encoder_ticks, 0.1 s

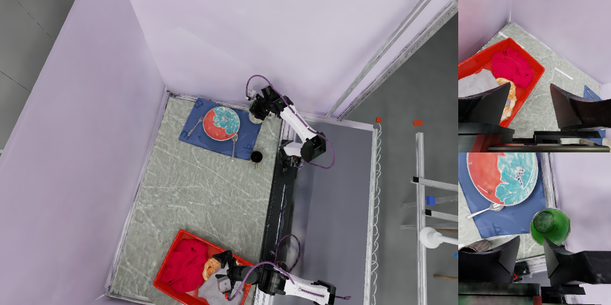R joints -46 67 60 -52 -17 -28, 205 -474 166, 55 -16 -82, -23 -97 3, 51. L joints -5 39 51 -31 -17 -31, 261 310 285, 93 20 -31, 32 -86 40, 87. Camera 238 148 1460, 6 -27 -96, -98 -20 0
1522,2808,2725,1462,1854,1724,51,1988,2493,2627,1696,1855,1701,87

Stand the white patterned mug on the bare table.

1517,2801,2720,1454,1837,1719,52,1988,2493,2627,1696,1855,1701,87
